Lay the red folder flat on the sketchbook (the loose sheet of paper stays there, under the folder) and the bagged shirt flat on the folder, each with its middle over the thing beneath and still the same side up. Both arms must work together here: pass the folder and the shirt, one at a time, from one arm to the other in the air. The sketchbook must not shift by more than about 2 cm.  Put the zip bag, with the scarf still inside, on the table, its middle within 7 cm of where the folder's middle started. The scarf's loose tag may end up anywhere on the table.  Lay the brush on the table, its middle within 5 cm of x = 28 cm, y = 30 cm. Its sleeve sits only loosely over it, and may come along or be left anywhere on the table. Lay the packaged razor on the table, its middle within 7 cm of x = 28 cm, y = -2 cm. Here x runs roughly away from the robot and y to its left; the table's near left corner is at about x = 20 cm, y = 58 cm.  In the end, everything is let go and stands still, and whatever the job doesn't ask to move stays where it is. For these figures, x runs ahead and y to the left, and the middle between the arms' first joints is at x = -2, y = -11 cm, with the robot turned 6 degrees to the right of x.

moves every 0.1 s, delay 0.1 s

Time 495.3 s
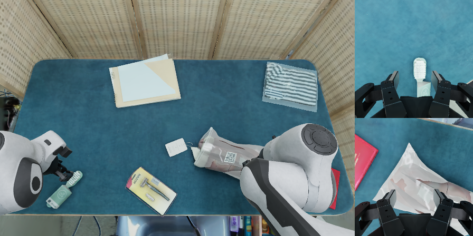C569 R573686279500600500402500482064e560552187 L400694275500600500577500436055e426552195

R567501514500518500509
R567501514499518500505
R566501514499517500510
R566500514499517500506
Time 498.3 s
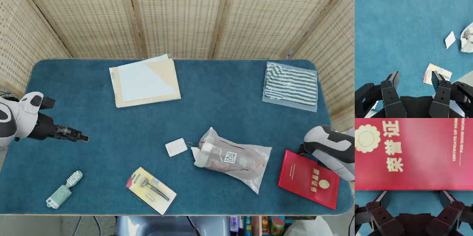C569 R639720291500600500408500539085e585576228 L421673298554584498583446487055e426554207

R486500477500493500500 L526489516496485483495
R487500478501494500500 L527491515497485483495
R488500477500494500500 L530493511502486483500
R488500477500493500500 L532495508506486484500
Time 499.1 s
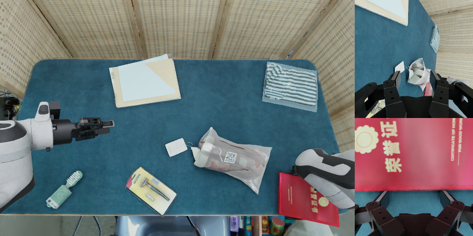C569 R629720273500600500402500521085e582568220 L447666306583546530545411511050e427554207

R493500482500495500500 L541505495508485484500
R495500487500497500500 L541504496508485484500
R498489496 L539505496508485484500
R500478500 L539507496507485484500
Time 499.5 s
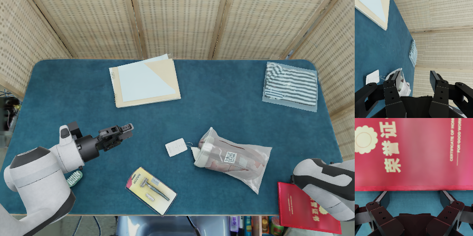C569 R626719266500600500401500514085e581565215 L464667303583521552519402508050e429554208

R502472492503502505500 L530507497505489488500
R503474482505504510500 L521506499504492492500
R509485463510507517489 L506501503502495497500
R510492457513510522489 L501502502
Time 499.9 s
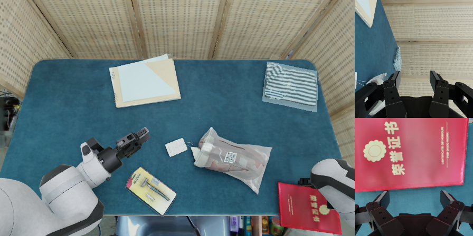C569 R627709261490599506402489519083e580560205 L476669302577503563502400503050e432556215

R510496454516510524484 L499502501
R511495456515510524493 L499501502
R511494457515510524486 L499501501
R511495456514509524493 L499501501
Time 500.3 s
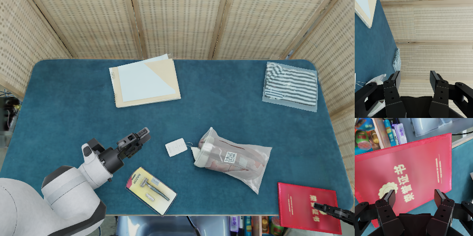C569 R631706241460586530417452528065e588560195 L476669302577503564502400503050e433556215

R512499459514510523487
R511500463514510523493
R510507470514510523493
R509511473514510524500
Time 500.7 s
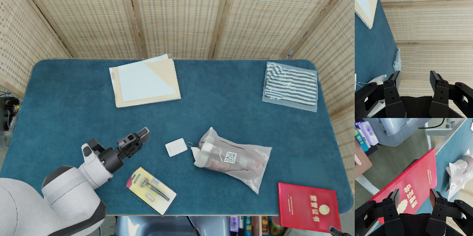C569 R635705224441560554444421525051e605569190 L476669302576504565502400503050e433556215

R508517480514510523500
R507519484514509523500
R506519490513509522500
R506519493513509521500
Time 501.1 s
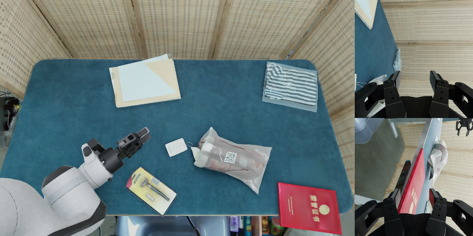C569 R637712216436525573478403513049e625589184 L476669302576504565503400503050e433556215

R505514498509506515496
R503509501505503510500
R503502503501500504500
R501499502
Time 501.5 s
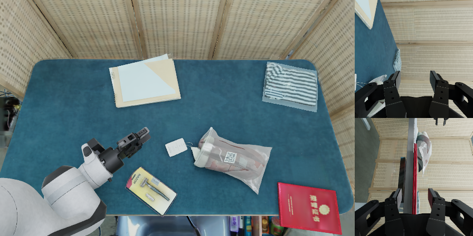C569 R639717215440503580498400502045e635606177 L476669302576504565503400503050e433556215

hold
hold
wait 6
R498501506
R496501513
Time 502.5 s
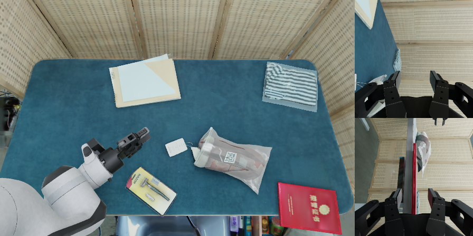C569 R639717215439503579498400503045e635606178 L476669302576504565503400503050e433556215

R493502520
R492501523499499499500
R493500521
R494499519
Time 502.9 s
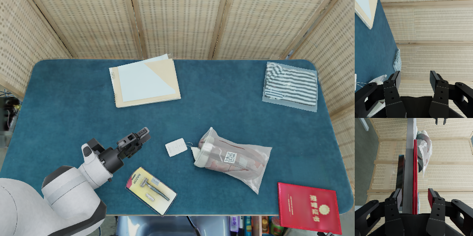C569 R636718223438503578498400503045e634605181 L476669302576504565503400503050e433556215

R495500513
R497501509
R500500505500501500460
R500499503500501500460
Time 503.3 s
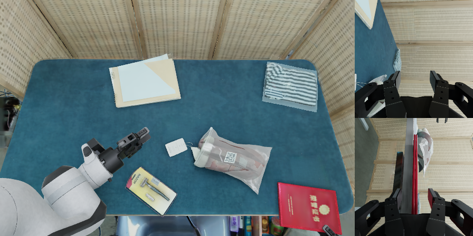C569 R634718228438504579498400503044e634604184 L476669302576504565503400503050e433556215

R500499501500501500460
R500499500500500500467
R501500500500500500476
R501500500500500500486
